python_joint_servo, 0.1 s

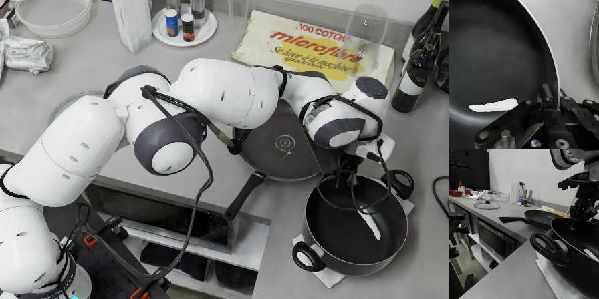R joints -14 48 -9 -78 5 124 8, 681 -267 92, -4 -3 -100, 51 86 -5, 5. Camera 7 -547 1151, 40 43 -81, 73 -68 1
arm.servo_j([-0.240, 0.837, -0.165, -1.359, 0.081, 2.164, 0.144])
arm.gripper.move(0.005)

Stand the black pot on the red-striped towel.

arm.servo_j([-0.240, 0.869, -0.158, -1.308, 0.084, 2.162, 0.140])
arm.gripper.move(0.000)
